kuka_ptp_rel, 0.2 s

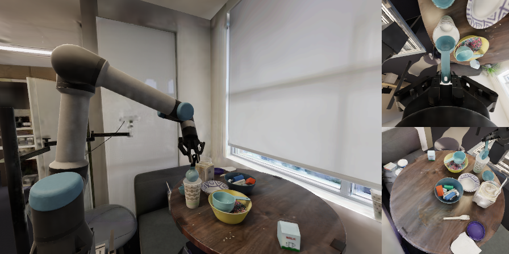R joints -175 -83 105 -97 -131 -67, 462 11 233, -16 -67 -73, 98 -22 -1, 20. Camera 166 -551 430, 44 89 -9, 89 -45 -1

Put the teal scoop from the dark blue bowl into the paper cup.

PTP_REL {A1 -0.04, A2 0.82, A3 0.92, A4 -1.76, A5 -0.01, A6 -0.05}
GRIP(0.0)
